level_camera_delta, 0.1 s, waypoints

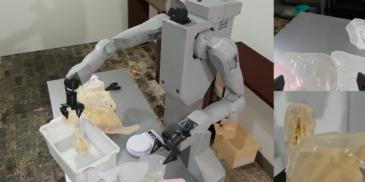R -364 1107 1336, -1 92 -38, -77 -25 -59, 70. L 107 1132 1071, -71 37 -60, -64 1 77, 89. Base. Head -42 63. Camera 1315, 0 56 83, 100 0 0

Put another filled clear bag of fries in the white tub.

R496508489500498492497 B500500500
